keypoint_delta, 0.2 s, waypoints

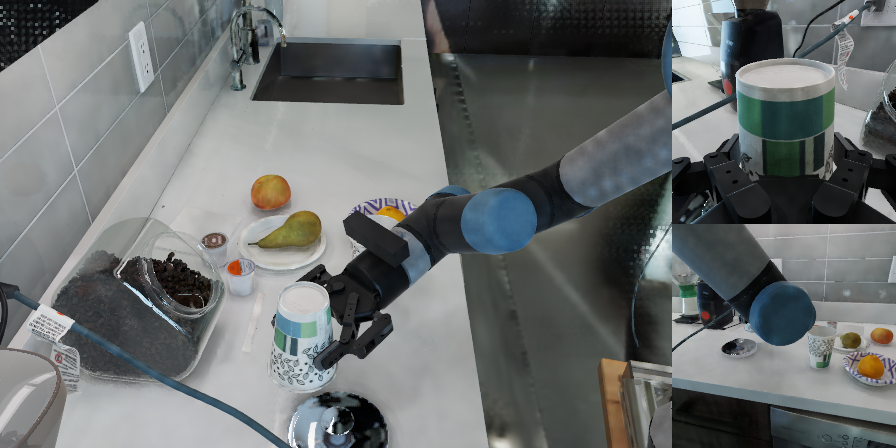R -44 547 515, -74 24 -63, -65 1 76, 76. Camera 666, 0 58 81, 100 0 0

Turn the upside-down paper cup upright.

R519483516504498499506497489
